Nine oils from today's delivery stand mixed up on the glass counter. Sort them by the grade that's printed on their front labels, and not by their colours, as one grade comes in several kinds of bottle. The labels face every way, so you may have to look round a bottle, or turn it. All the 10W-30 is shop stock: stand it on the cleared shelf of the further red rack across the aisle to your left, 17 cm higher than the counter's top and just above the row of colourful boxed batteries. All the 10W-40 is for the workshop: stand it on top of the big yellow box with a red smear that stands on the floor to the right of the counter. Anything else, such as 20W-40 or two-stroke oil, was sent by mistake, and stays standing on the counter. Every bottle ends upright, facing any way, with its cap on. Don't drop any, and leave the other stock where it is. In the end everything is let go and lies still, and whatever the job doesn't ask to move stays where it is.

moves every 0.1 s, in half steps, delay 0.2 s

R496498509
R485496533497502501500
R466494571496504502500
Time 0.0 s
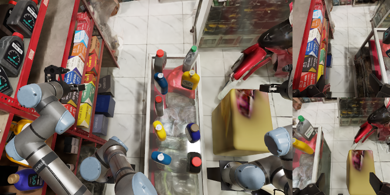C570 R611701331501588548600501497087 L388702339502587549600499498087

R442492618493508503500
R415498665492510502500
R386512708491512503500
R357534744489514502500
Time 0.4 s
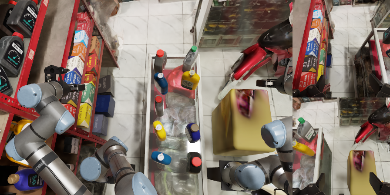C570 R607701340501589546600502495087 L388702339502587549600499498087

R381534697492512502500
R361556710492512502500
R341584721490514500500
R370572675492510502500
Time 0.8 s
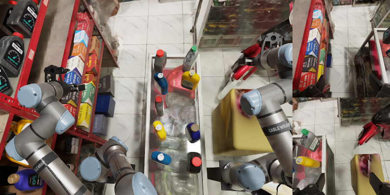C570 R592704366503591542599502490087 L388702339502587549600499498087

R347600691490512500500
R331626693491512499500
R364606652493510500500
R350628654494512498500
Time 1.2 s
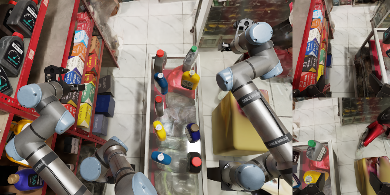C570 R574714389504593538599502485087 L388702339502587549600499498087

R349642644494512498500
R348652636494512498500
R360646618496510499500
R389618589497508498500
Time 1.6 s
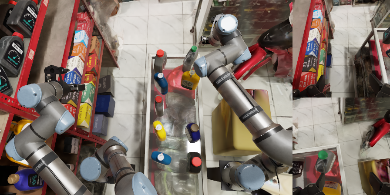C570 R556730408507594535598501480087 L388702339502587549600499498087

R426580559
R456548533
R478524519
R489510509
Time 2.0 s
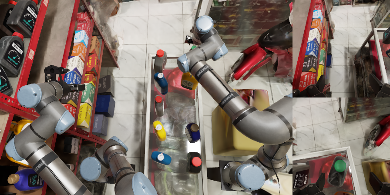C570 R544744418508594533597499477087 L388702339502587549600499498087

R494504506
R496502502
hold
hold
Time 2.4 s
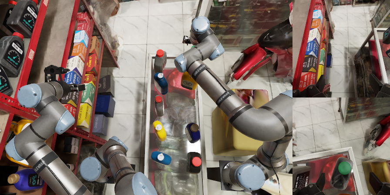C570 R543745419509594533597499477087 L388702339502587549600499498087

hold
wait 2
R501510503500500500478
R501520506500500500478
R500526507500500500478
